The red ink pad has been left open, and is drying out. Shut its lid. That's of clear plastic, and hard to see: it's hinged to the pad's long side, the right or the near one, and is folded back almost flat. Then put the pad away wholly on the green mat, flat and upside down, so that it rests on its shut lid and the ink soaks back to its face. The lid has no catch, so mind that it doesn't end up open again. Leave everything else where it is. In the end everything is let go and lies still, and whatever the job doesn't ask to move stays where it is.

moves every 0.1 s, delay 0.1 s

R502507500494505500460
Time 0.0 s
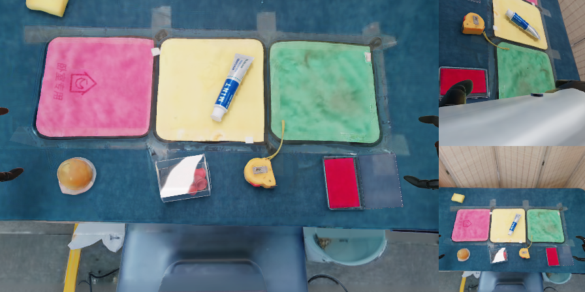C574 R594661293434561544511450586102e618593217 L406661296551572548493448585101e380595216

R504514500487510500460
R504516500484511502469
R505517500485511503485
R505517501485512504495
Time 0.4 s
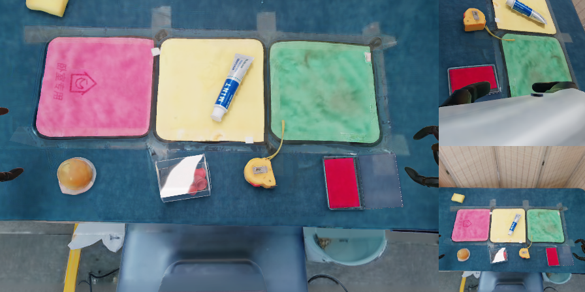C574 R595668293440569540525468592046e618588218 L406661296551572548493448585101e380595216

R505517501485512504500
R505517501485511504500
R505518501485511504500
R505517501486512503500
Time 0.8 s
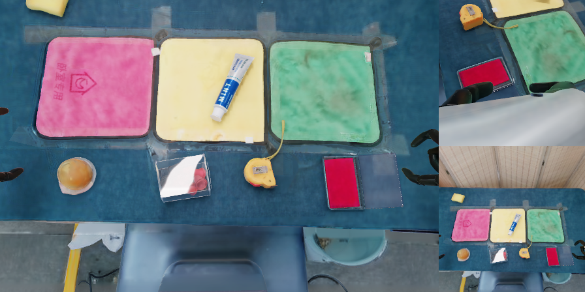C574 R598675293442574534542491590046e617583223 L406661296551572548493448585101e380595216

R505517501486512503500
R505517500485512504500
R505516500485511504500
R505515499486511504500
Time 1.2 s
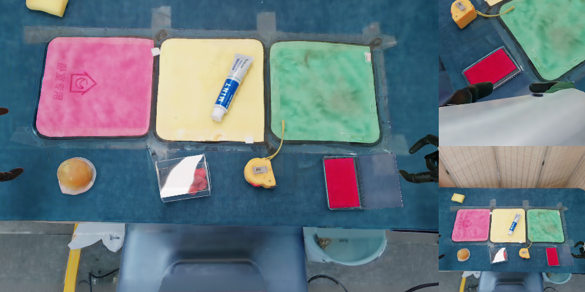C574 R601683292444578528557512582046e614578232 L406661296551572548493448585101e380595216

R506515499486511504500
R507515498485512504500
R507515497485512504500
R506515497486512504500
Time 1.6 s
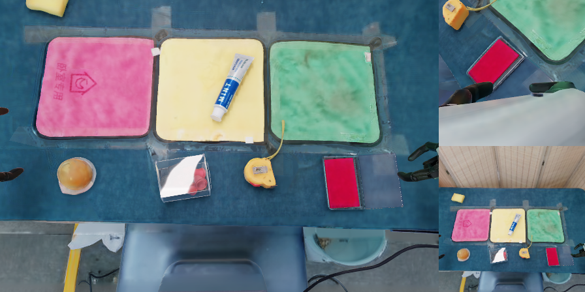C574 R603690291443580520568532566046e608574242 L406661296551572548493448585101e380595216

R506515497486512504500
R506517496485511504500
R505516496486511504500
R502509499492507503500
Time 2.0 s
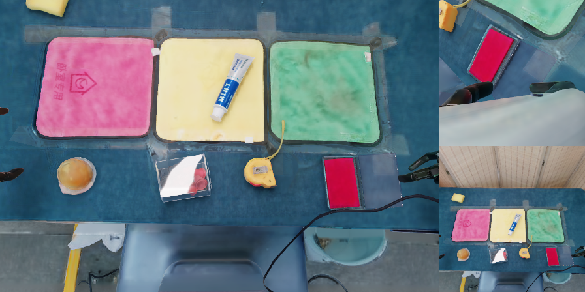C574 R607697288442580512575547546046e601572252 L406661296551572548493448585101e380595216

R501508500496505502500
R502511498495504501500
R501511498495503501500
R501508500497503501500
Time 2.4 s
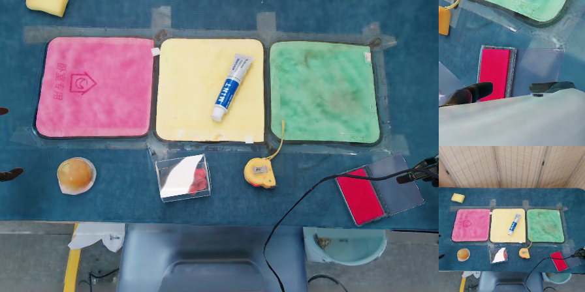C574 R607700288441580510576552538046e595573259 L406661296551572548493448585101e380595216

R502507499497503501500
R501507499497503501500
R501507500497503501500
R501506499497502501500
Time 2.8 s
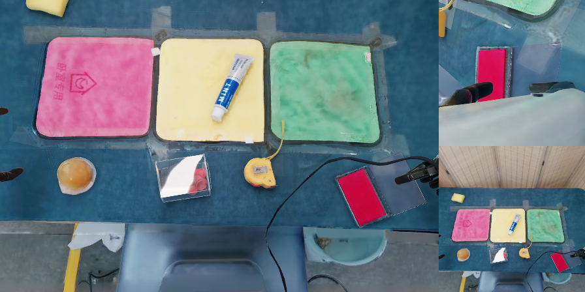C574 R608703287440580509577554533046e591575263 L406661296551572548493448585101e380595216

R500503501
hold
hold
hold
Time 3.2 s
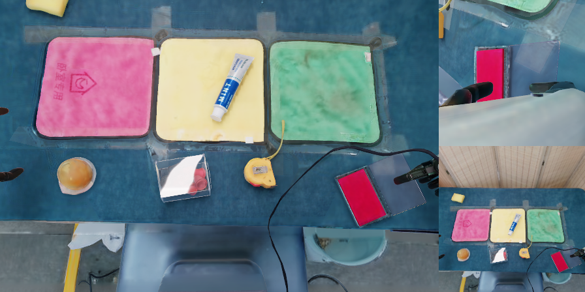C574 R608704287440579509577555531046e588577265 L406661296551572548493448585101e380595216

hold
R503499500500498499500
R506498501501497499500
R508497501501496499500
R505498500
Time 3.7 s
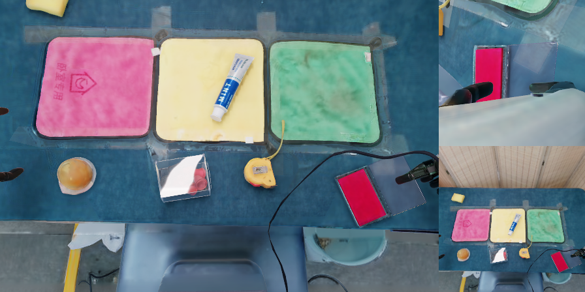C574 R610703288440580506576554535046e589576265 L406661296551572548493448585101e380595216

R504499501500498499500
R506499501500496499500
R508499501501495498500
R505499501
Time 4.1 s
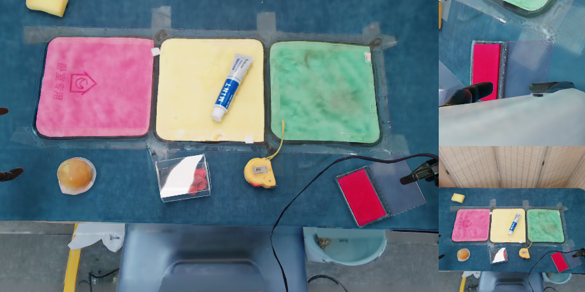C574 R612703288442581504575553539046e591576264 L406661296551572548493448585101e380595216

R504500500500498499500
R506500501500497499500
R508501501501495499500
R505501500501497499500
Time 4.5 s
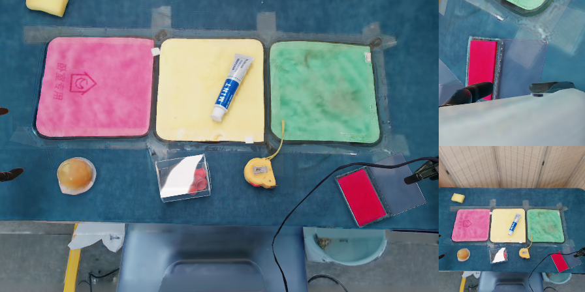C574 R614703288442582501574552543046e593577262 L406661296551572548493448585101e380595216

R505501500500498499500
R505503501500497499500
R507504501501496499500
R504506500
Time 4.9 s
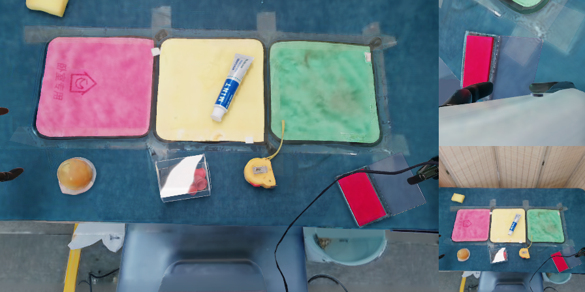C574 R616704289444583499573550547046e595578260 L406661296551572548493448585101e380595216

R503506500
R501506500
R501507500
R501508500500499499500
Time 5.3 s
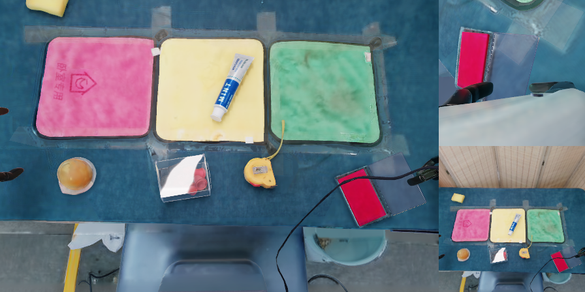C574 R617707289444583499573550547046e597581260 L406661296551572548493448585101e380595216

R501506500
R500505500
R500506501
R500507500
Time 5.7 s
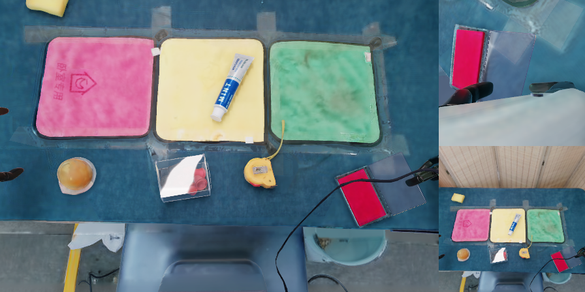C574 R617709289445583499573549548046e597583260 L406661296551572548493448585101e380595216

R500507500
R501506500
R500505500
R500505500
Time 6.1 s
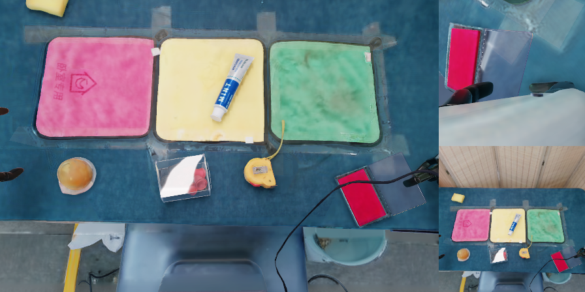C574 R617712289445583498573549548046e597586260 L406661296551572548493448585101e380595216

R500505500
R500505500
R500500500
R500500500
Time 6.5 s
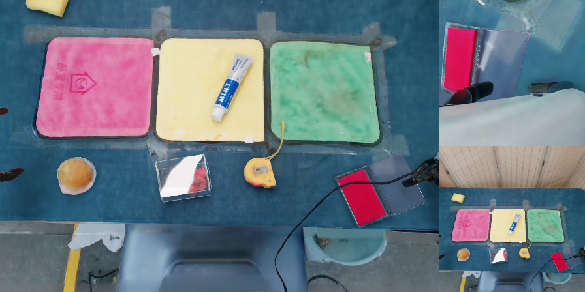C574 R617713289445583499573549548043e598587260 L406661296551572548493448585101e380595216

hold
hold
hold
R495499498
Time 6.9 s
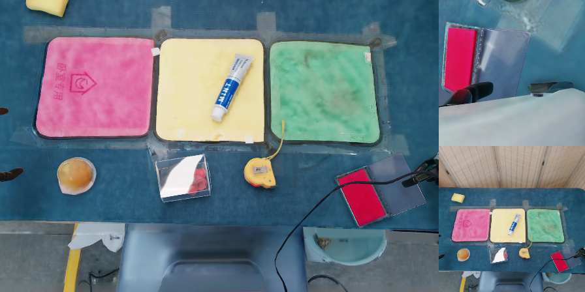C574 R617713289444583499573549548043e598586260 L406661296551572548493448585101e380595216

R489498495
R486496494
R489494495
R494488498
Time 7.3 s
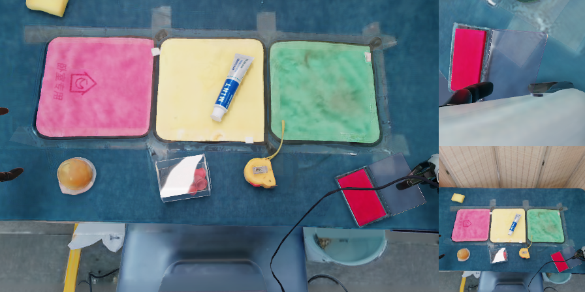C574 R612712286444583498573550548043e598584259 L406661296551572548493448585101e380595216

R497484500
R498481501
R497480498
R492478497501501499500
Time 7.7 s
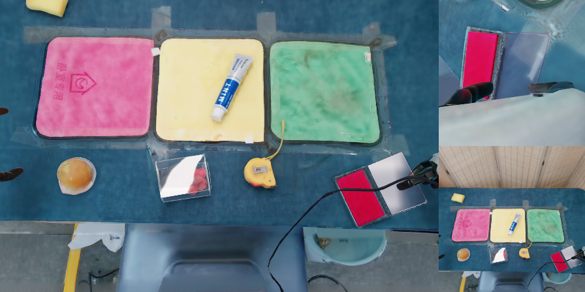C574 R610705286444583498572550548043e597578258 L406661296551572548493448585101e380595216

R489477496502502498500
R481479494504502496500
R477480493505502495500
R472485491504502495500
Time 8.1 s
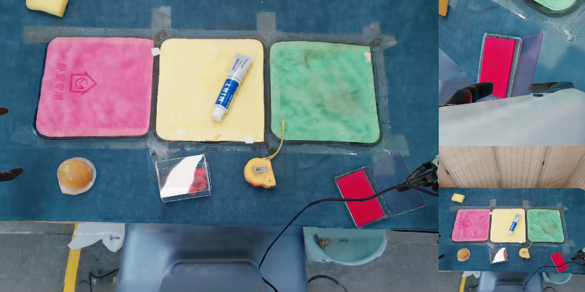C574 R603696282448585504576544547043e596573258 L406661296551572548493448585101e380595216

R471490491505503494500
R468498489504502494500
R468504488504501494500
R470511490504502494500
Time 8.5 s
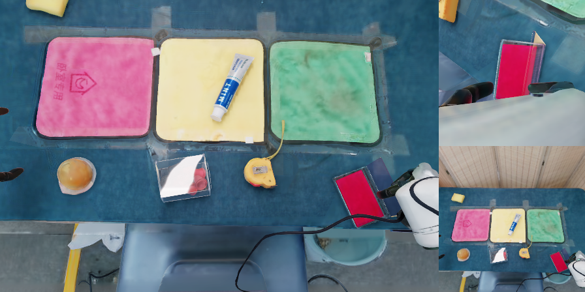C574 R591695279456589513582534545043e591578263 L406661296551572548493448585101e380595216

R472515489503502495500
R482510493502501497500
R488512495502501497500
R490514497503502496500
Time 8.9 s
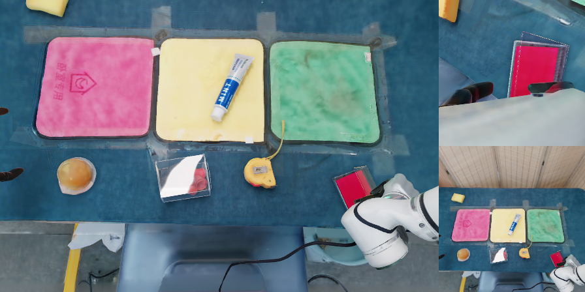C574 R583700276462591519586527544043e583591270 L406661296551572548493448585101e380595216

R488515495502501497500
R492510498
R495509499501501499500
R497508500501502499500
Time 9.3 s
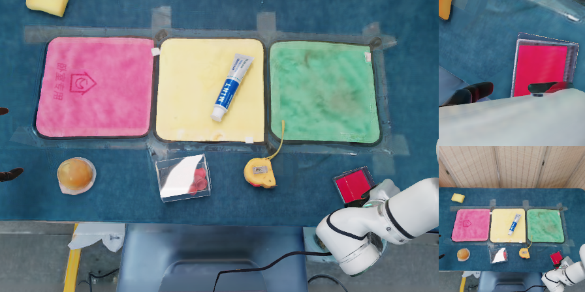C574 R580705275465591521587524543043e578601272 L406661296551572548493448585101e380595216

R497508499501501499500
R497507499501501499500
R497507499
R498506499501501499500
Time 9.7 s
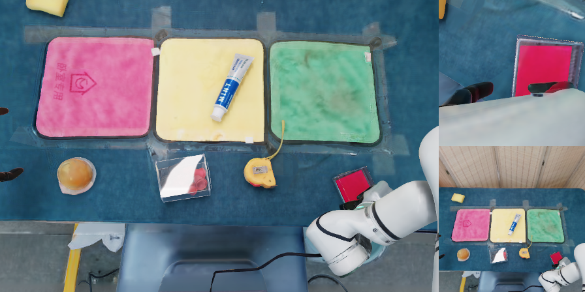C574 R578708275466592522588522542043e575605272 L406661296551572548493448585101e380595216

R498506499
R499504499
hold
hold
